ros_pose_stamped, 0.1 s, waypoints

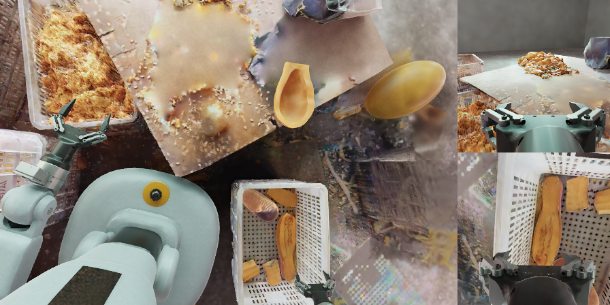R 51 -638 294, 25 -16 -96, -35 91 -24, 94. L 423 212 446, 96 -13 -25, -13 -99 1, 102. Camera 344 -112 1162, 7 -12 -99, 26 -96 14
right_pose: {position: {x: 0.0510, y: -0.6377, z: 0.2937}, orientation: {x: -0.189, y: 0.971, z: -0.103, w: 0.107}}
right_gripper: {position: 0.0942}
left_pose: {position: {x: 0.4228, y: 0.2118, z: 0.4459}, orientation: {x: 0.791, y: -0.049, z: 0.609, w: 0.046}}
left_gripper: {position: 0.1018}

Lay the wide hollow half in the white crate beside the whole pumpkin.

right_pose: {position: {x: 0.0608, y: -0.6356, z: 0.3303}, orientation: {x: -0.191, y: 0.971, z: -0.100, w: 0.107}}
right_gripper: {position: 0.0943}
left_pose: {position: {x: 0.4233, y: 0.2114, z: 0.4457}, orientation: {x: 0.791, y: -0.049, z: 0.608, w: 0.046}}
